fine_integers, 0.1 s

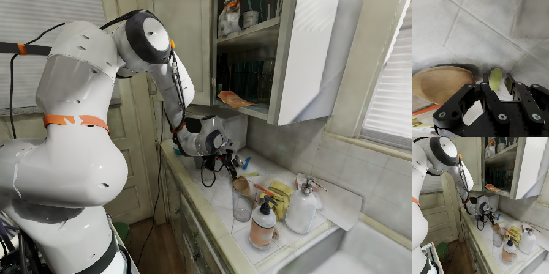R 612 37 16, 32 -20 -93, 53 85 0, 35. Camera 16 -365 511, 66 66 -37, 71 -71 0
61185,3731,1584,7589,26580,-1475,3493

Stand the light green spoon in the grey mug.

60945,3718,1614,7625,26624,-1469,3430
